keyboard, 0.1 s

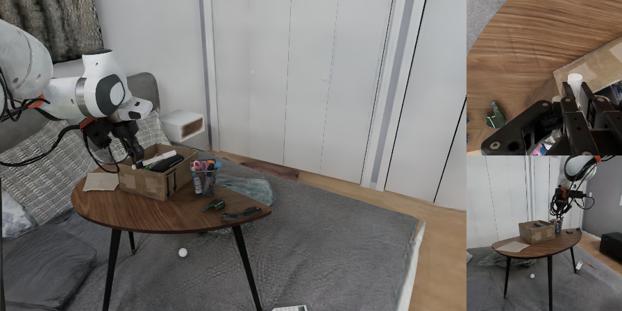R -293 412 879, 9 97 23, -62 -12 77, 14. Camera 584, 0 40 91, 100 1 0

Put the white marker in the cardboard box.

> a3 r6 w13 q2 x14
